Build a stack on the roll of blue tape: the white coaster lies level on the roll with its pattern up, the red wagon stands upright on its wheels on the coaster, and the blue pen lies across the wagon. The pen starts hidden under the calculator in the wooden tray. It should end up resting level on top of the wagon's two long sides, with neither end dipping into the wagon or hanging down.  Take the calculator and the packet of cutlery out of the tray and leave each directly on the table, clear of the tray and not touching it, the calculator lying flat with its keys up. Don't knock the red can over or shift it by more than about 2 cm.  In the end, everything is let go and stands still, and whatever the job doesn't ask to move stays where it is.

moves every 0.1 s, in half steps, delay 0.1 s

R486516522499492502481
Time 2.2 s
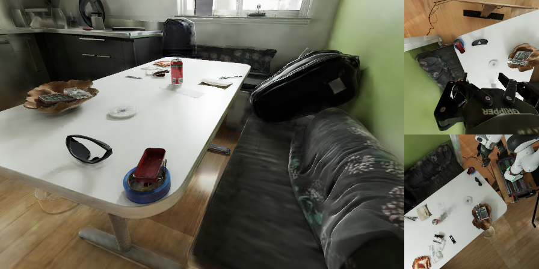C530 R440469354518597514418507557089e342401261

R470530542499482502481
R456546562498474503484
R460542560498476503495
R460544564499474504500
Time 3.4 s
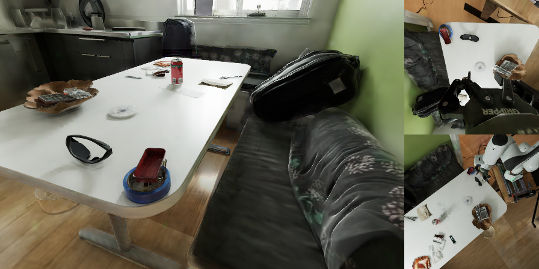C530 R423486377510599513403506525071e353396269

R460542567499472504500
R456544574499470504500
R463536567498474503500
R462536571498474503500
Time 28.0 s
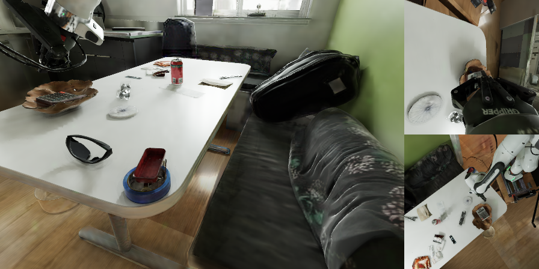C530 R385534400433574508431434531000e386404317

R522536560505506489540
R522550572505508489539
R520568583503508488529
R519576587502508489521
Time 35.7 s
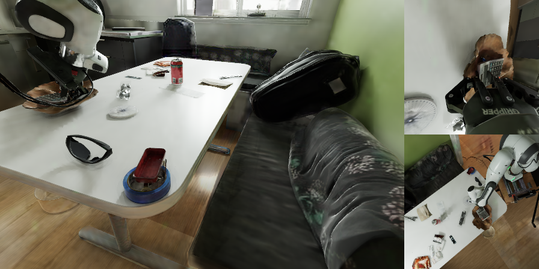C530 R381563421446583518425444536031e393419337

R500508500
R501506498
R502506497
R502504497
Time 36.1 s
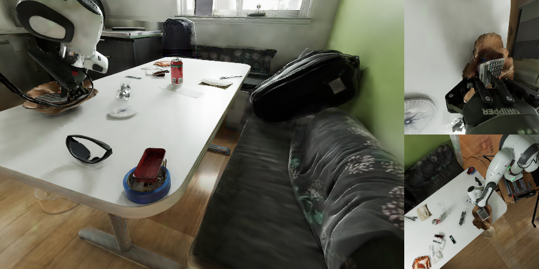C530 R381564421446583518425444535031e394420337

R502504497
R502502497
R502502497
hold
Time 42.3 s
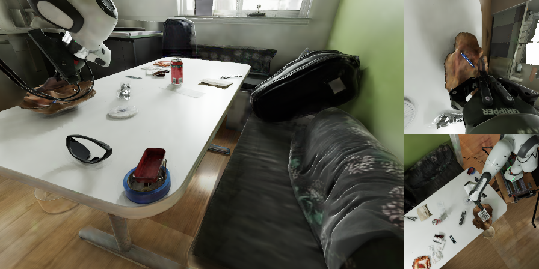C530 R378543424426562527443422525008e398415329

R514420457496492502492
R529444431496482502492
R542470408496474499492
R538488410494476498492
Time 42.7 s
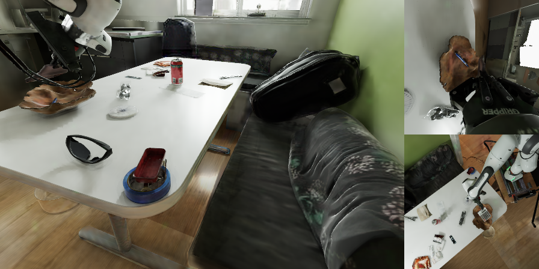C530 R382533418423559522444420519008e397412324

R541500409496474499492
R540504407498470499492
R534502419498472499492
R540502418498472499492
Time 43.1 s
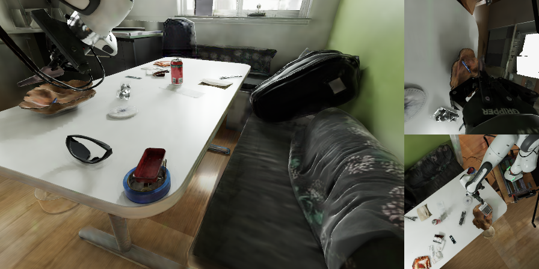C530 R387533407420559513443419513008e398411322

R544500419500470500492
R540500428500472500492
R546502427500472500492
R548504424500470500492
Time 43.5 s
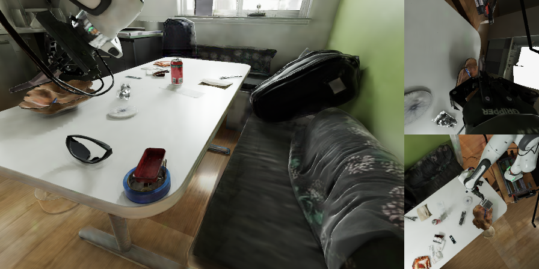C530 R393533397419558505442419505008e400411320

R543506432498472499492
R546510430500470500492
R550512425500468500492
R545514436499472502492
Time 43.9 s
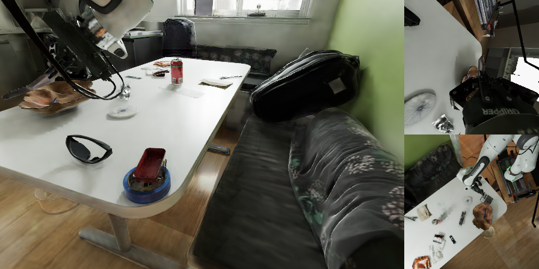C530 R399533386419558495442419496008e402412319

R545530436499472502492
R545548439499472502492
R535546451499478502492
R527564467499484502492
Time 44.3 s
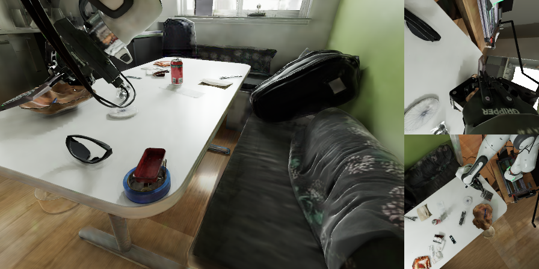C530 R405538377420558486443419489008e406414319

R519578479497490501492
R515594488497492501492
R512604496497494498492
R512588501498494496492
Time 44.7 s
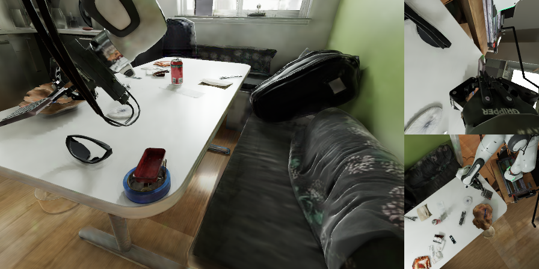C530 R406547374418556484445417488008e411419322

R512578503498494496492
R512568503499494494492
R514550504500494493492
R512548503500494493492
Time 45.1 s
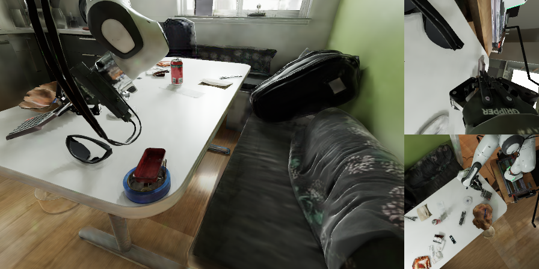C530 R406556375418555485446416488008e415425324

R512546501500494493492
R512546501497494493492
R510540499497494493492
R509538501497494493492
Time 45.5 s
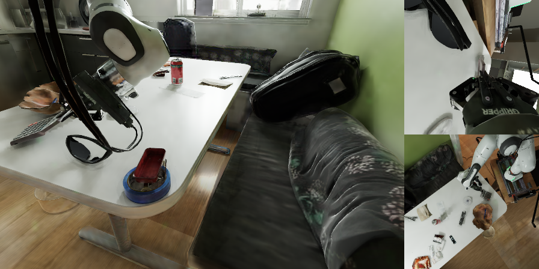C530 R406560375418555485446417488008e416427325

R509538501497494493492
R510538499498494492492
R510542499498494492492
R510548499498494492492
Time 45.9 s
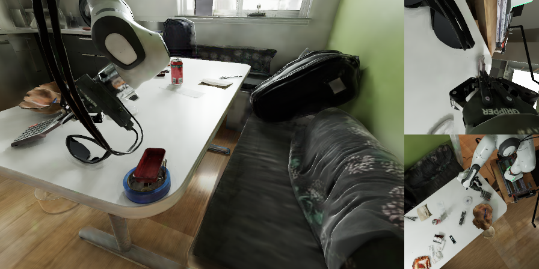C530 R406561375418555485447416488008e417429326

R510548499498494492492
R508546498498494492492
R508542498498494492492
R508538498498494492492
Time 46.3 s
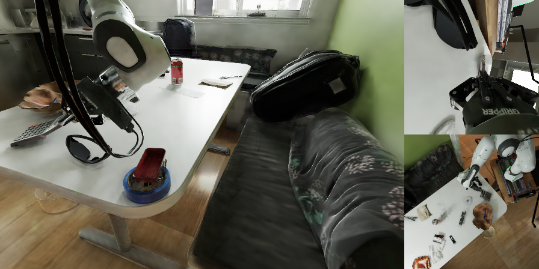C530 R406562375417554485447416488009e418430326

R508536498498494492492
R508534498498494492492
R508530498498494492492
R506524499497496493491
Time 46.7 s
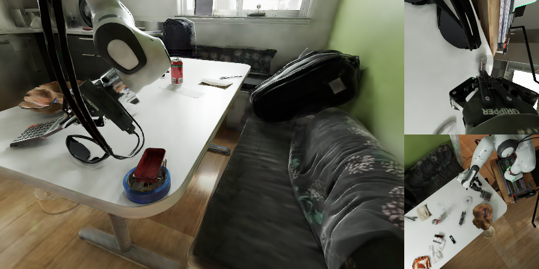C530 R407565375419556483446417487010e418431327

R503514499
R503504499
hold
R503496499
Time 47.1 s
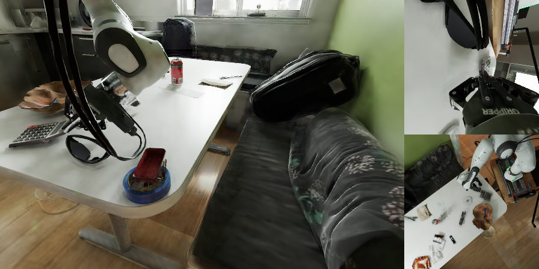C530 R407567375420557482444418487010e419432328

R503494499
R503494499
R503494499
R503494499
R501494498
R500494500
R500494500
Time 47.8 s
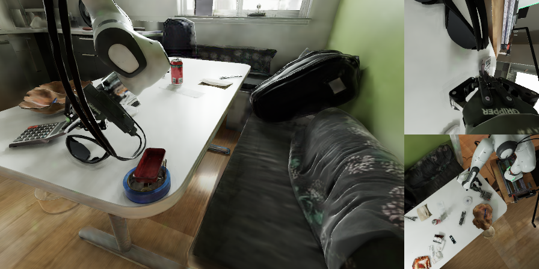C530 R407567375420557482444418488010e419432328

R500494500
R500494500500500500524
R500494500500500500524
R500494500500500500524
R497492501502500501515
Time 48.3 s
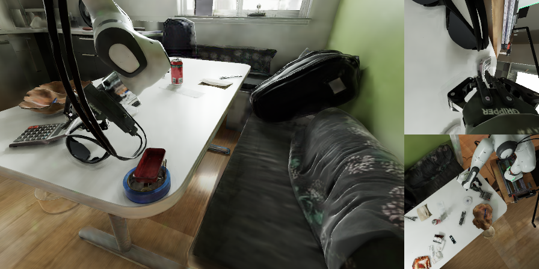C530 R408567375420558482444418488032e418432328

R523456505502500497506
R550422511504502493500
R582400504506506480500
R599390491507508468500
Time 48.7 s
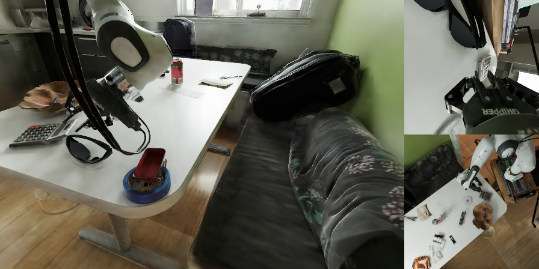C530 R414562377423562484440421487035e416428325

R598410471507508464500
R585434455505508463500
R568462449504508464500
R559486443503508466500
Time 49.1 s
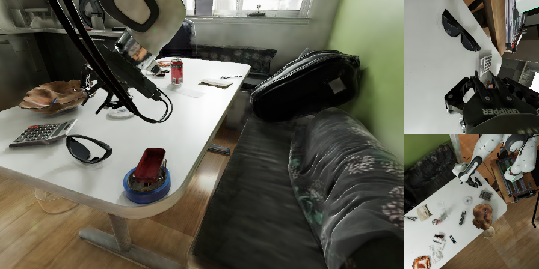C530 R433549374437577491424437488035e410417319

R559498440503508466500
R557504439505506467500
R560504439505506467500
R564502437504506464500
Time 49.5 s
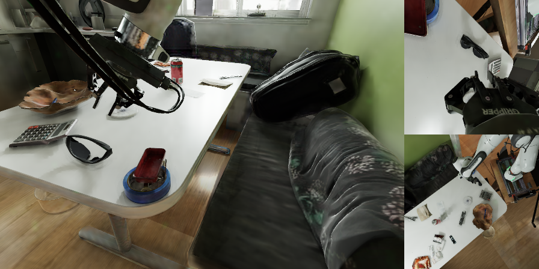C530 R443549367450586494414449491035e406412315

R561500440505506467500
R562498438504506464500
R562498438504506464500
R559500440503504466500
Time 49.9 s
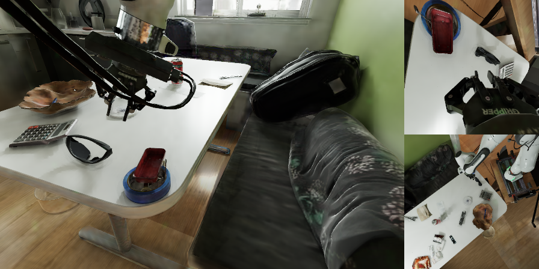C530 R455549360466594498406466494035e403408311

R560500439503504466500
R560500442502506468500
R556502444501506469500
R537502455500504478500
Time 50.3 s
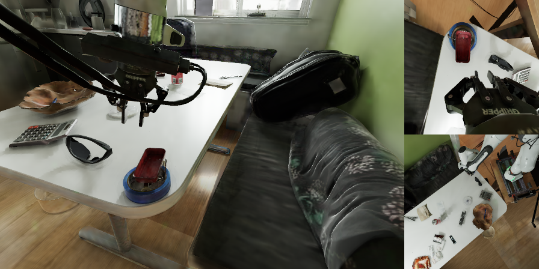C530 R468549351485599500401485497035e400406308

R527504463500504481500
R523506469498502484500
R520506473500502486500
R518506473499502487500
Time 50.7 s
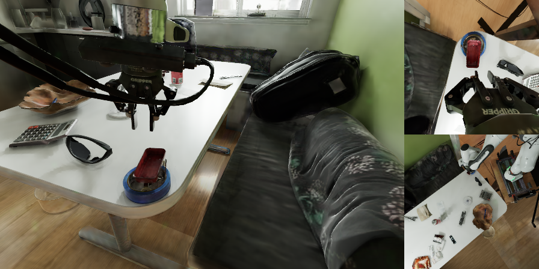C530 R473550348492600500400492499035e400406307

R513506477499502490500
R510506478498502492500
R506508480499502494500
R506508480499502494500
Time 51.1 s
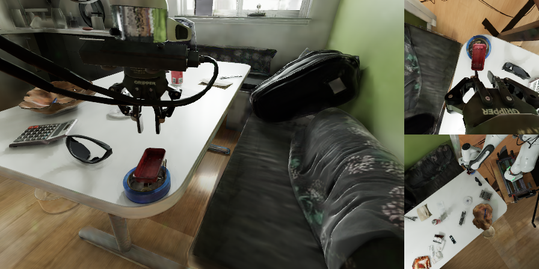C530 R476550345497600500400497500035e400406307

R506508480499502494500
R504508483
R499508487
R495508489
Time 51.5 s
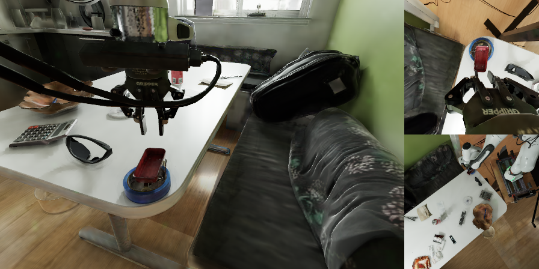C530 R478550344499600500400499501035e400406306

R494510491
R493510493
R493508493
R496506495
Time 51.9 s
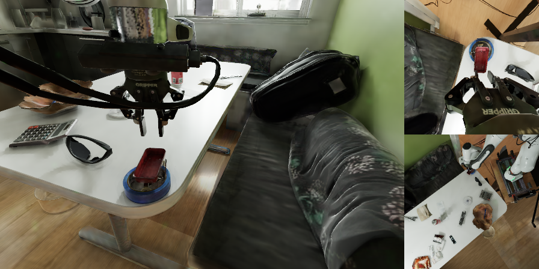C530 R478550343499600500400499501035e400406306

R499504497
hold
hold
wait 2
R501526496501502498538
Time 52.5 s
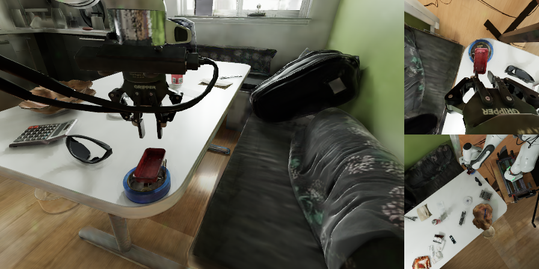C530 R477551343500600500400500501035e401406306

R499546490501506498538
R497560486500508500535
R498552489499506502525
R501548496501504503516
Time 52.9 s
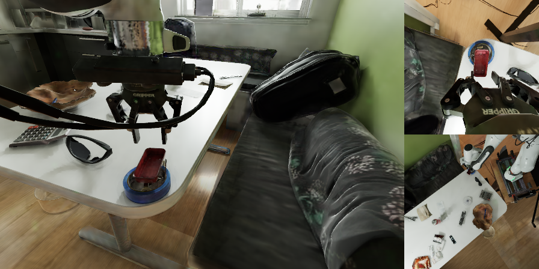C530 R477557341500600500400500503069e403408307

R504542501502502501507
R507538504
R506534506
R504532508
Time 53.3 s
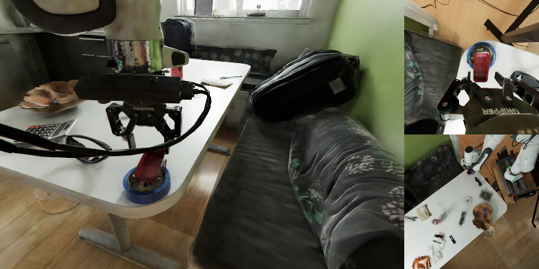C530 R477561340500600499400501504072e406410309

R506528509
R506526509
R508526510
R508524510
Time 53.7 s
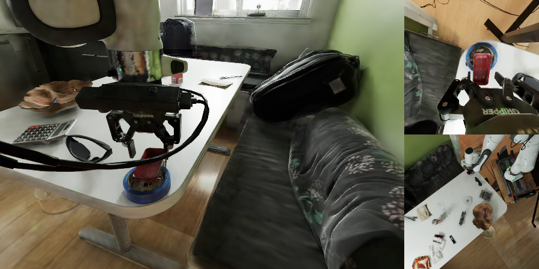C530 R476565339501600499400501503072e408411309

R509520511
R509514511
R509510511
R509508511
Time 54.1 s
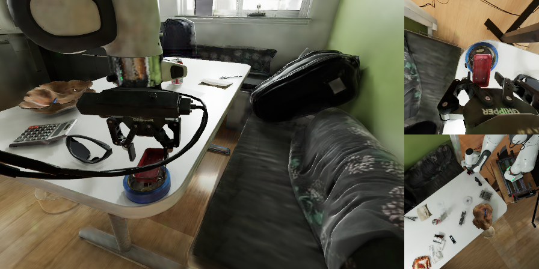C530 R476566340501600499400501503072e409412310

R509506511
R509506511
R509506508
R506506506
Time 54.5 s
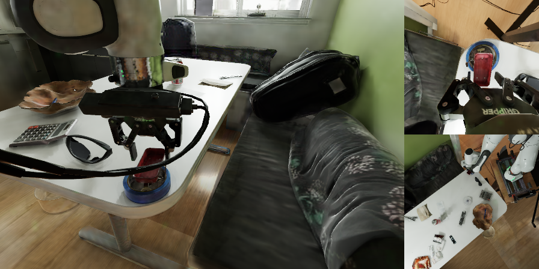C530 R477566340501600500400501504072e409412310

R502504504
hold
hold
R497498498
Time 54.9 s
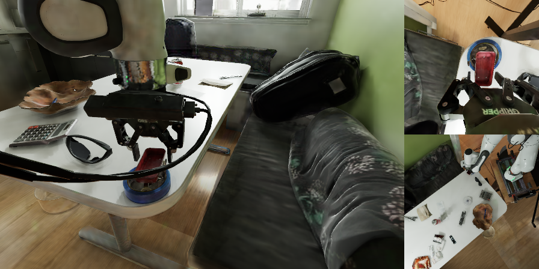C530 R478567341500600501400500504072e410413311

R497498498
R497498498
R497498498
R497498498
R497498498
R497498498
R497496498500500500460
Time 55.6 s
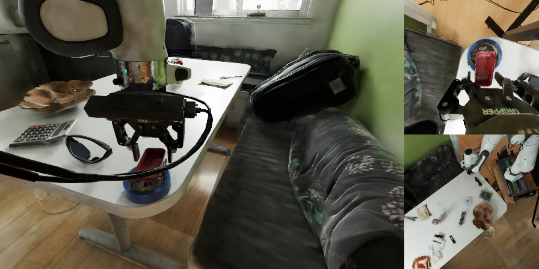C530 R478567341500600500400500504071e410413311

R497496498500500500460
R498496499500500500460
R498496499500500500460
R498496499500500500460
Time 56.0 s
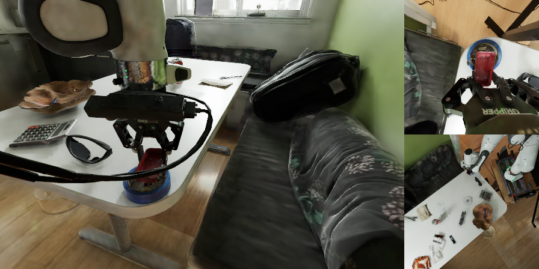C530 R478567341500600500400500504051e410413310

R498496499500500500460
R498496499500500500460
R498496499
R498496499
R498496499
R498496499
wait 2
